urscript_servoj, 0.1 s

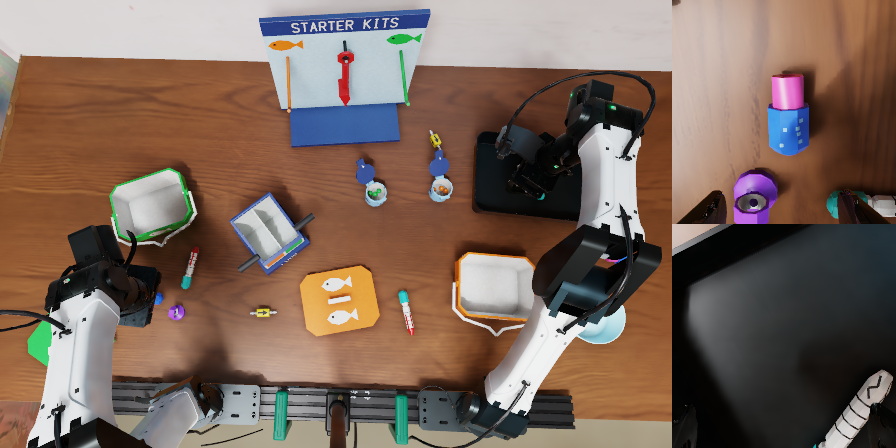R joints -15 140 126 -76 -10 -77, 460 -360 76, 5 17 -98, 86 -50 -5, 66. L joints 26 78 45 -53 -8 -58, 192 376 82, 1 17 -98, 100 -10 -1, 45. Camera 145 6 874, 25 1 -97, 3 -100 0
servoj([-0.2665, 2.4365, 2.1934, -1.3312, -0.1756, -1.3366]) # right
rq_move(82) # right
servoj([0.4552, 1.3645, 0.7923, -0.9265, -0.1340, -1.0187]) # left
rq_move(137) # left

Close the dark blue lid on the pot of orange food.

servoj([-0.2147, 2.3889, 2.2264, -1.3689, -0.2199, -1.5420]) # right
rq_move(81) # right
rq_move(134) # left
